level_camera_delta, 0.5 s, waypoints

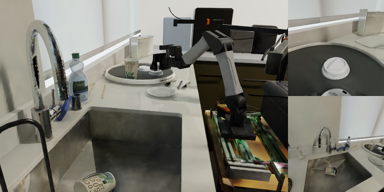R 79 342 1384, -59 13 80, 80 0 60, 74. Camera 403, 0 36 93, 100 -1 0

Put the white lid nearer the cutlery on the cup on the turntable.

R499516500500500500499
